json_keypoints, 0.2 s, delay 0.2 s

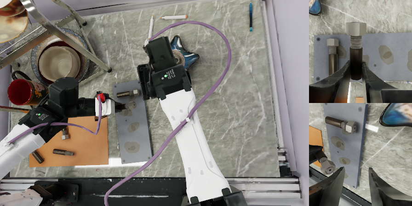R 401 -92 130, 17 47 -87, 26 -87 -42, 44. L 346 23 105, 10 -82 -57, -99 -13 1, 20. Camera 304 -194 707, 10 15 -98, 3 -99 -14
{"right": {"points": [380.3, -148.4, 233.7, 392.5, -64.5, 142.9, 408.9, -120.2, 116.2]}, "left": {"points": [334.4, 120.5, 173.1, 326.3, 20.1, 104.8, 366.4, 25.2, 104.5]}}

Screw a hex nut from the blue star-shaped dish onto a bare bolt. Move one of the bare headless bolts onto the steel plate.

{"right": {"points": [414.7, -164.7, 213.8, 437.1, -98.7, 110.9, 459.8, -157.5, 98.2]}, "left": {"points": [351.0, 106.4, 169.3, 353.1, 29.9, 76.4, 372.8, 33.4, 76.1]}}
